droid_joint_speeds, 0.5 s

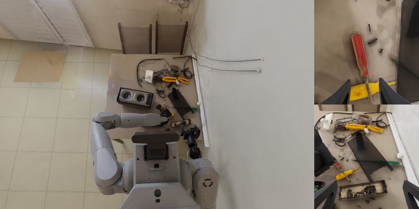R joints 57 -4 -6 146 -6 -23 0, 297 -247 247, 92 1 -40, 1 -100 0, 89. L joints 55 24 -101 -102 129 -36 -59, 457 -95 72, 50 -15 -85, 44 -80 40, 37. Camera 72 9 1413, 33 -2 -95, -2 -100 1

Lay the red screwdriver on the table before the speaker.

[0.00, 0.00, 0.00, 0.00, 0.00, 0.00, 0.00, 0.01, -0.09, -0.02, 0.06, 0.15, -0.03, 0.10, 0.07, 0.60]
